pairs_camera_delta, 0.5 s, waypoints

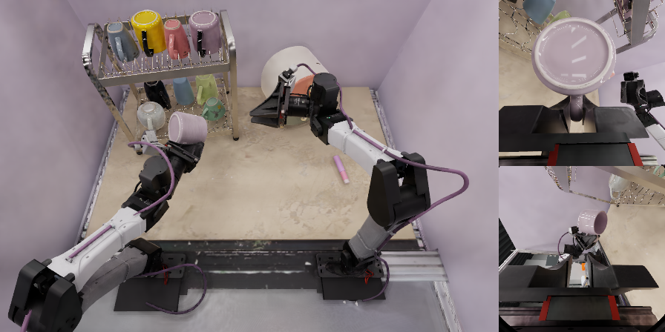R 16 -144 714, -99 -11 13, 9 30 95, 33. L -158 -61 774, 19 -77 61, 56 -42 -71, 17. Camera 858, 1 -49 -87

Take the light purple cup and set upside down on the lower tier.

R: position x=+3 y=+12 z=+10 rotation rx=-2.1 ry=+1.1 rz=-0.7 grip=+1 | L: position x=-36 y=-46 z=+51 rotation rx=-4.3 ry=-22.7 rz=+9.2 grip=-16
